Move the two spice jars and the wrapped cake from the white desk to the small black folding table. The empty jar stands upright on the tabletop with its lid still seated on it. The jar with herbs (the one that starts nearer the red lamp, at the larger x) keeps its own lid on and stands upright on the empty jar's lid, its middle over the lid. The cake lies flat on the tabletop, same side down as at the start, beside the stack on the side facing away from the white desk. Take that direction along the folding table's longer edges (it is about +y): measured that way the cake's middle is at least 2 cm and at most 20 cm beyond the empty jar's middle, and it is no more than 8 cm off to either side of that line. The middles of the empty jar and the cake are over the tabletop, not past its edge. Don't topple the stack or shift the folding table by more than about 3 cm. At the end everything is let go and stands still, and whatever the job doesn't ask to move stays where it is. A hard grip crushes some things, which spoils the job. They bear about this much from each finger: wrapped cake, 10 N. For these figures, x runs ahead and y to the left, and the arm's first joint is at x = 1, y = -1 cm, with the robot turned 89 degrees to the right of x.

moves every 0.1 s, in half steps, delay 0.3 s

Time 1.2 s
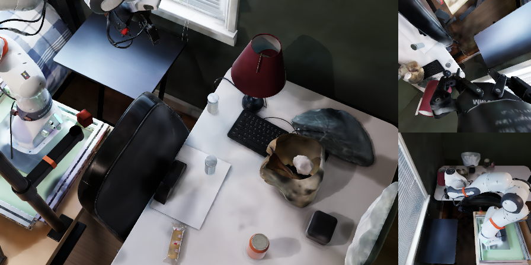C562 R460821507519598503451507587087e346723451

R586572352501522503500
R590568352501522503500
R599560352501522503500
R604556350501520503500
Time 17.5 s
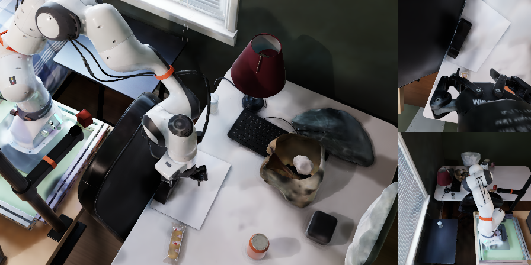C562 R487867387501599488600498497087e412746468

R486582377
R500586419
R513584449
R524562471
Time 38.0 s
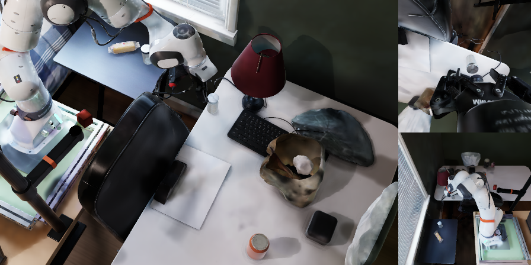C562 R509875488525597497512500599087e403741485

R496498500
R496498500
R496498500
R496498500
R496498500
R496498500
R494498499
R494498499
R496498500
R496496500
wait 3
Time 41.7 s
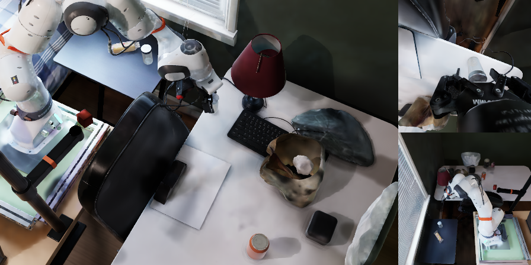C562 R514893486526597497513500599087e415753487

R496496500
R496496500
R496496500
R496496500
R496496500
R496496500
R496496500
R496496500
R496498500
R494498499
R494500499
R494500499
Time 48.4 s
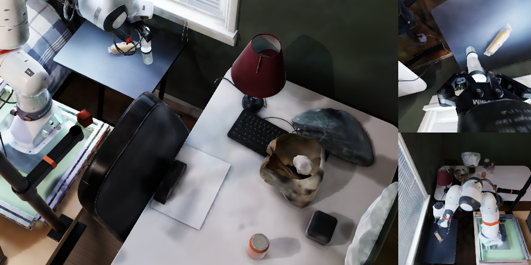C562 R445881560519597517435500576043e382733498

hold
hold
hold
hold
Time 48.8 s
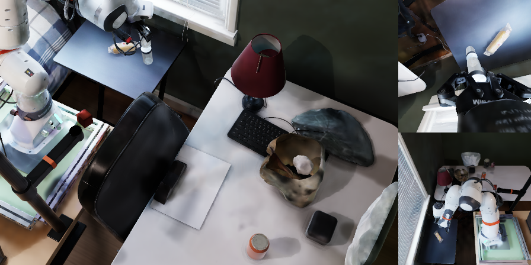C562 R444881560519597517435500576043e382733498

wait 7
R497500497
R497502497
R497502497
R496510494
R494518493
R493526490
R494530493
R499532497
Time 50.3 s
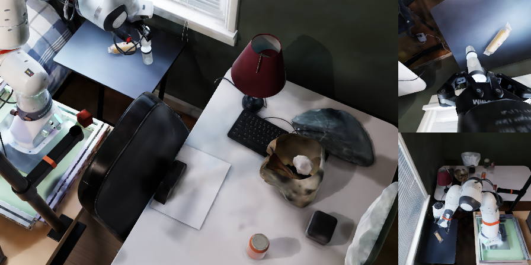C562 R444881560519597517434500576043e382733498

R502530501
R504524502
R505520504
R506514505
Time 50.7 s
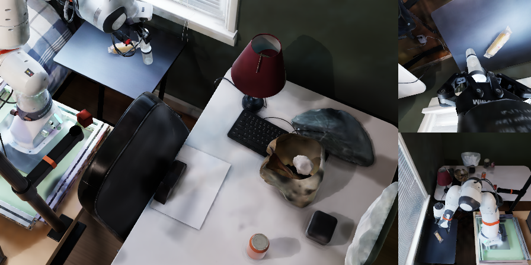C562 R443883559518597516434500576043e383734499

R506512505
R506512505
R506512505
R505512504
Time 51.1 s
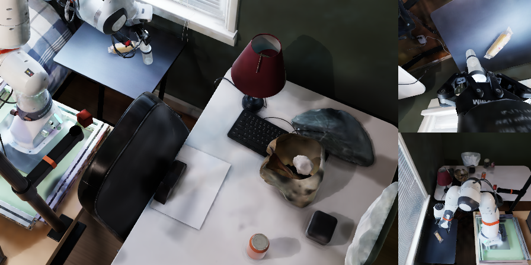C562 R443884559518597516434500576043e383734500

R505508503
R505504503
R505500503
R505498503
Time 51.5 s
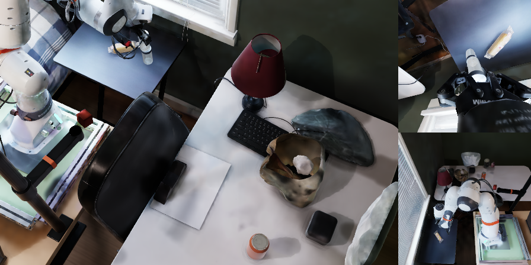C562 R443885559519597517434500576043e384735500

R503498503
hold
hold
hold
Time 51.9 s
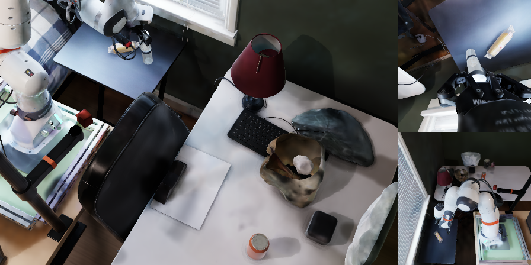C562 R444886559519597517435500576043e384735501

hold
R498500499500500500540
R498500499500500500540
R498500499500500500540
R498500499500500500535
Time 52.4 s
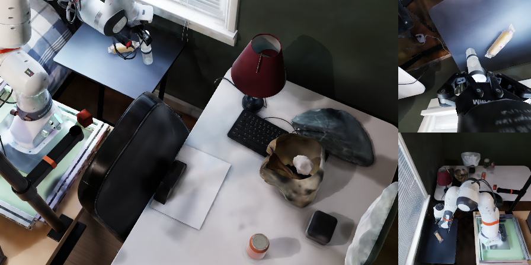C562 R444886559519597517435500576044e384735501

R498500499500500500526
R498500499500500500517
R498500499500500500508
hold
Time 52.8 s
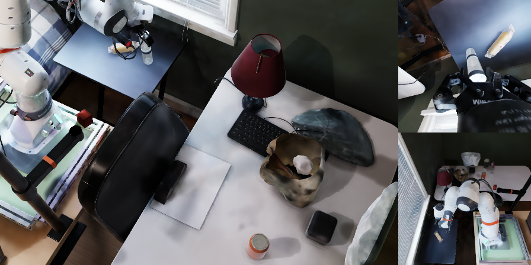C562 R444886559519597517435500576074e384735501

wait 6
R498476499
R498452499
R498420499
R495394496
R493392492
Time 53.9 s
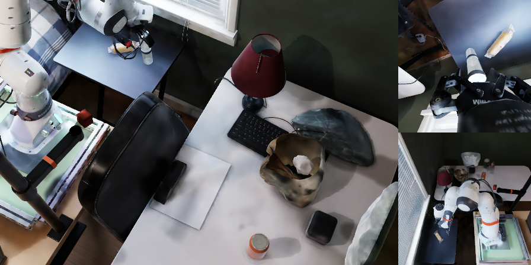C562 R444885560520597517435500576087e384735500

R488400488
R484434486
R483464484
R484486486
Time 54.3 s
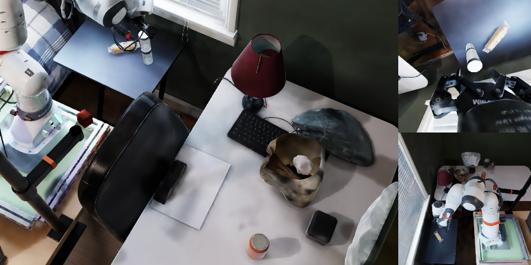C562 R446873561520596518435500576087e379730495

R486496487
R489496491
R491496491
R493494492
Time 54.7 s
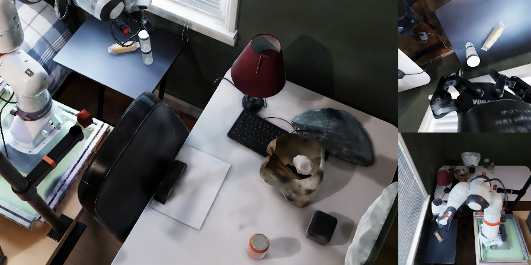C562 R445867561521596518435499576087e375727490

R494492495
R495494497
R496496498
hold
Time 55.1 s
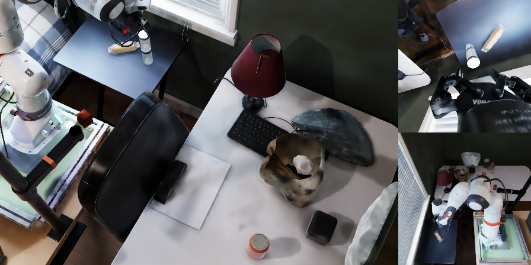C562 R444868560520597517435500576087e375727489

hold
hold
hold
hold
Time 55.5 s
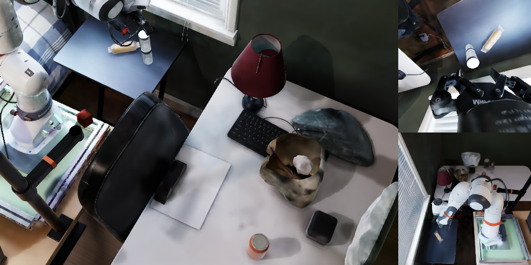C562 R443867559519597517435500576087e374727488

hold
hold
hold
hold
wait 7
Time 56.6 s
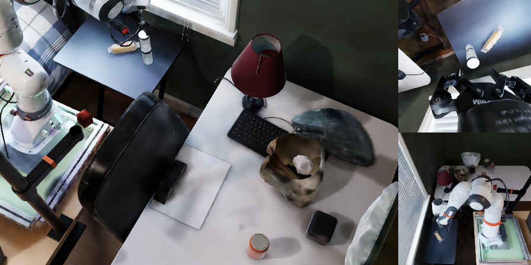C562 R443867559519597517435500576087e374727488

hold
hold
hold
hold
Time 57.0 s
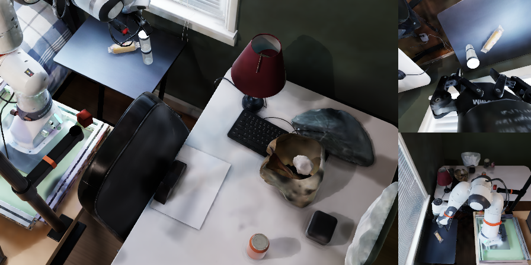C562 R443867559519597517435500576087e374727488

hold
hold
hold
R503500503
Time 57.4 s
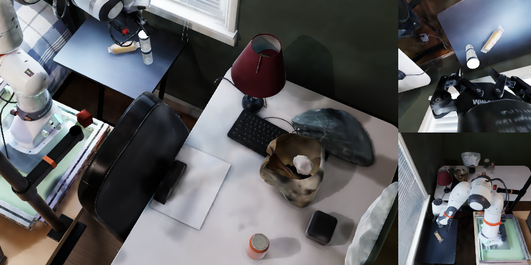C562 R443867559519597517435500576087e374727488

R503500503
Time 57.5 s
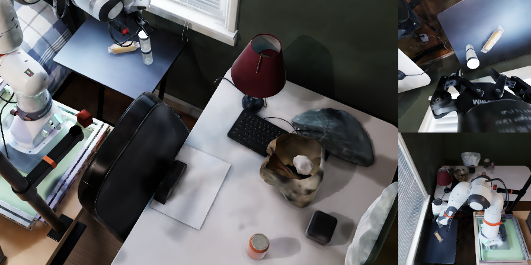C562 R443867559519597517435500576087e374727488

done
